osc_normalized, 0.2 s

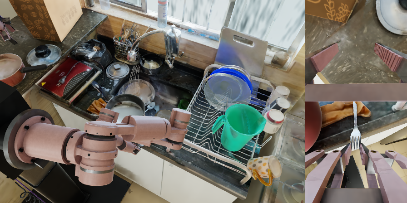R 257 -354 150, 41 -14 -90, -35 -94 -1, 21. L 388 451 409, 31 1 -95, -63 -75 -21, 81. Camera -138 -661 1162, 53 29 -79, 48 -88 0

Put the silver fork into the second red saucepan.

[0.005, 0.005, 0.007, 0.004, -0.002, -0.001, 1.00, 0.000, 0.000, 0.000, 0.000, 0.000, 0.000, -0.98]
